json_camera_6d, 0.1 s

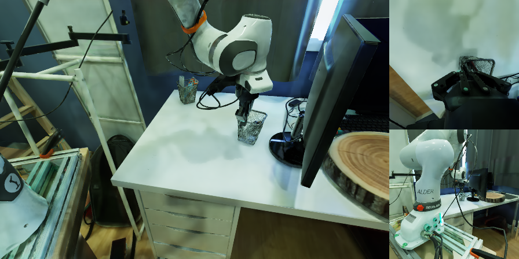R 181 -27 701, 8 75 65, 52 -59 62, 5. Camera 483, -1 -82 -57
{"arm": {"position": [0.181, -0.027, 0.701], "rotation": [-0.850, -0.291, 0.438, 0.520, -0.591, 0.616], "gripper": 0.005}}

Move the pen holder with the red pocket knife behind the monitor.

{"arm": {"position": [0.179, -0.026, 0.703], "rotation": [-0.864, -0.278, 0.419, 0.497, -0.602, 0.625], "gripper": 0.000}}
